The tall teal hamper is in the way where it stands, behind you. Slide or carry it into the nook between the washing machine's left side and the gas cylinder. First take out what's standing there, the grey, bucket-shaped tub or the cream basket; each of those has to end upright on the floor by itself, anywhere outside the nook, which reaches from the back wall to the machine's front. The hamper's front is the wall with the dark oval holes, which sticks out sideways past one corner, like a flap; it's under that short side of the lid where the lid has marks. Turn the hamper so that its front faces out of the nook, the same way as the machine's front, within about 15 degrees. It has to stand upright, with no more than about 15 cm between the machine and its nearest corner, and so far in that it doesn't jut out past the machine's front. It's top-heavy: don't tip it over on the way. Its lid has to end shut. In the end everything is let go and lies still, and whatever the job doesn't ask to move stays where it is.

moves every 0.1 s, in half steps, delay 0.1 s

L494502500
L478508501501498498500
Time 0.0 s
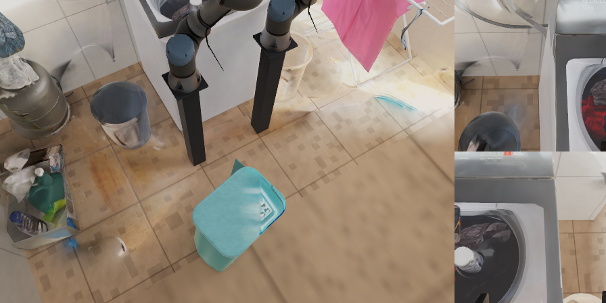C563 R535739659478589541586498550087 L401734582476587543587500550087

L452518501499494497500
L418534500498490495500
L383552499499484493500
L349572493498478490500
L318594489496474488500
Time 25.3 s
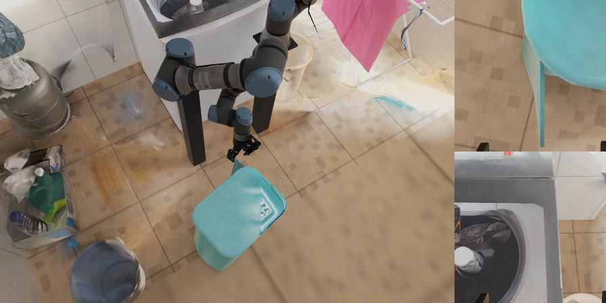C563 R535739659478589541586498550087 L525908442496599484430486430087

L497524497501500498485
L498536495501500498485
L499542493
L499546493500500500494
L496548494
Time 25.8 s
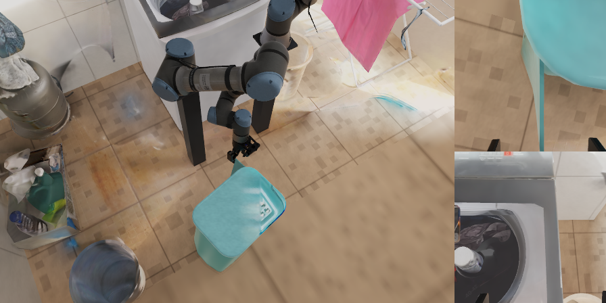C563 R535739659478589541586498550087 L524912441496599484430486430072

L498540495
L498542495500500500489
L499542493500500500489
L499544493501500498489
L497546492
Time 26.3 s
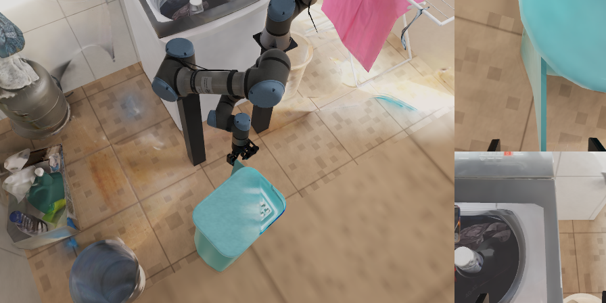C563 R535739659478589541586498550087 L523918441495599484430485430069

L497546492501500498495
L498536495
L500532496
L500530496
L500530494
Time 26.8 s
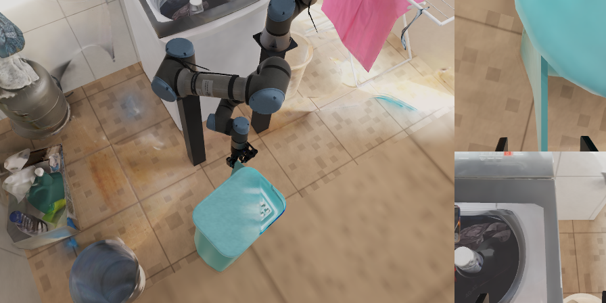C563 R535739659478589541586498550087 L522924440496599484430486430061

L502530494
L502524494
L502516496500500500460
L503510497500500500460
L503506499500500500460
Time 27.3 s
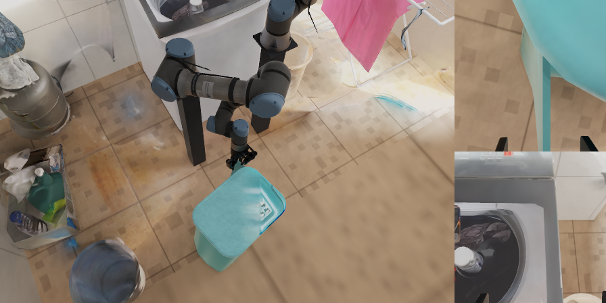C563 R535739659478589541586498550087 L522928439496599484430486430061

hold
L503502499500500500460
L503500499500500500466
L501500498500500500479
L500500500500500500479
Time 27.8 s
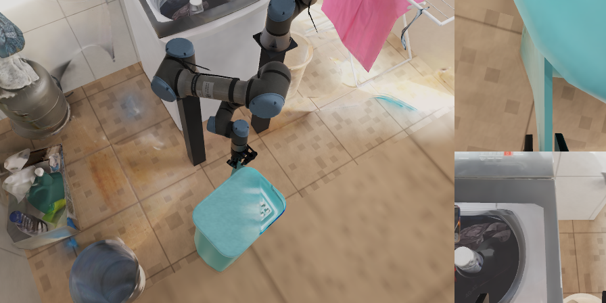C563 R535739659478589541586498550087 L522929439496599484430486430018

L501498498500500500485
L501498498500500500490
L501498498500500500490
L501498498500500500490
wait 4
L508490490
L516480483
L524472473
L530464469
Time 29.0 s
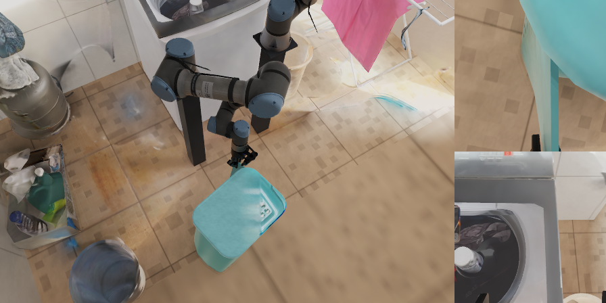C563 R535739659478589541586498550087 L523928439495599485430486430010

L526470474
L519478482
L514486488
L507490494
L506494496
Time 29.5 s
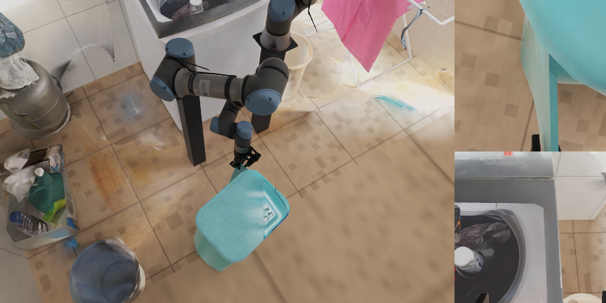C563 R535739659478589541586498550087 L526925435495599485430486430010

L503496497
L503496499
hold
hold
hold
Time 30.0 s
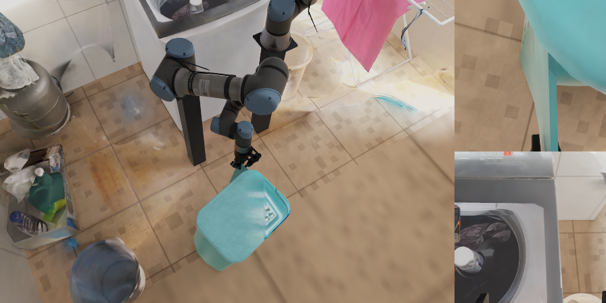C563 R535739659478589541586498550087 L526924435496599485430486430010

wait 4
L488502502502498501490
L477502503501494503490
L464502504503492503490
L455504505503490503490
L449504507503488503490
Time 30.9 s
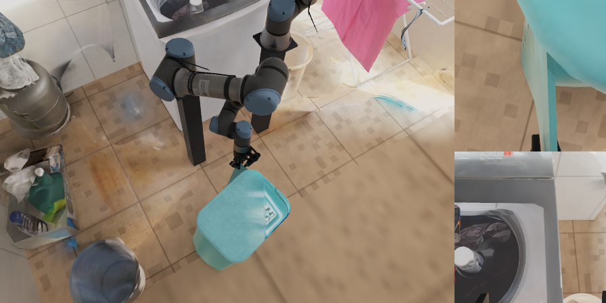C563 R535739659478589541586498550087 L525924435496599485431486429010

L448504506503488503490
L447504508503488503490
L456504506503490503490
L456502506503490503490
L455502505502490505490
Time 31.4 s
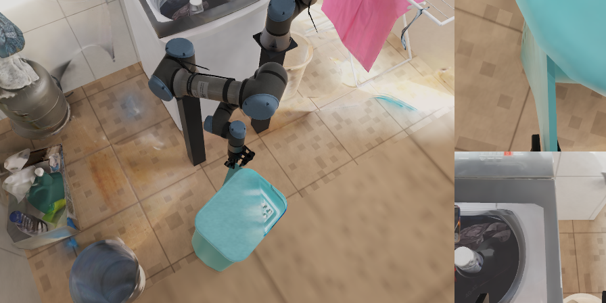C563 R535739659478589541586498550087 L518924436495599486435486425010

L453502504504488506490
L448502504504488506490
L446502504504488506490
L446502504504488506490
L446502504503488503490
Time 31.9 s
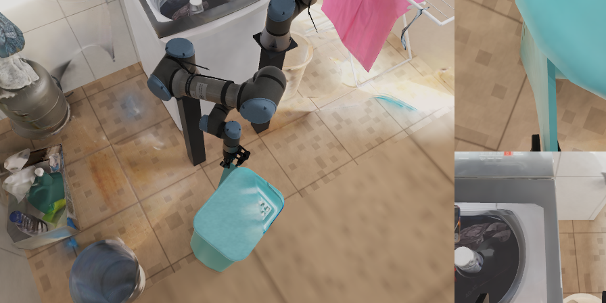C563 R535739659478589541586498550087 L511924437494599487440486421010

L457502504503490503490
L458502502503490503490
L458502502503490503490
L454500500502488505490
L450500501502488505490
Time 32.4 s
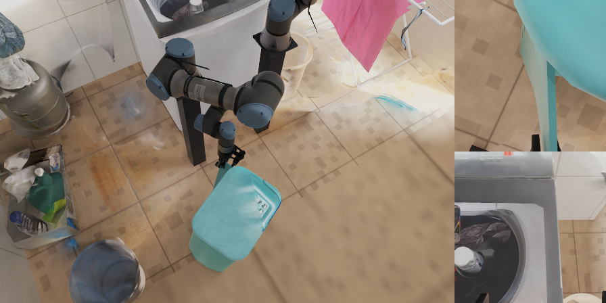C563 R535739659478589541586498550087 L505924437493599488445486418010

L448500500502488505490
L446502499502486505490
L446502499504486506490
L444502498504486506490
L445502496502486505490
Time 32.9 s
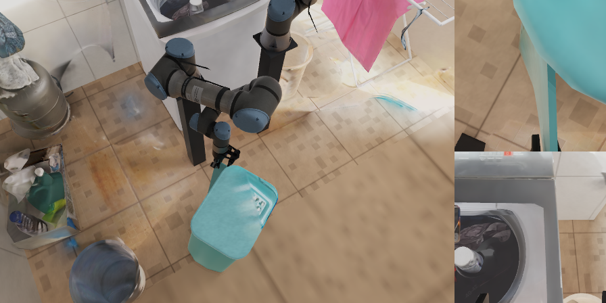C563 R535739659478589541586498550087 L497924436492599488452486414010

L445502496502488505490
L445500496502488505490
L446500495502488505490
L446500495502488505490
L446500495503486503490
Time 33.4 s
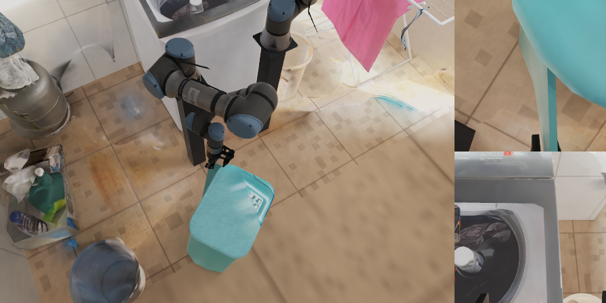C563 R535739659478589541586498550087 L490924436490599489458486411010

L446502495503486503490
L447502493501486503490
L447502493501486503490
L447502491501486503490
L446500490502486501490
